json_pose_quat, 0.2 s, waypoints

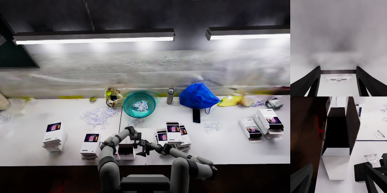R 316 74 175, 0 90 -43, 100 0 -1, 73. L 479 100 13, 17 0 -99, 5 100 1, 50. Camera -90 -18 1289, 65 2 -76, 0 -100 -3
{"right": {"position": [0.316, 0.074, 0.175], "rotation": [0.379, -0.599, -0.596, -0.376], "gripper": 0.073}, "left": {"position": [0.479, 0.100, 0.013], "rotation": [0.084, 0.023, 0.996, 0.003], "gripper": 0.050}}

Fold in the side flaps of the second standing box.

{"right": {"rotation": [0.379, -0.599, -0.597, -0.376], "gripper": 0.074}, "left": {"rotation": [0.085, 0.024, 0.996, 0.002], "gripper": 0.040}}
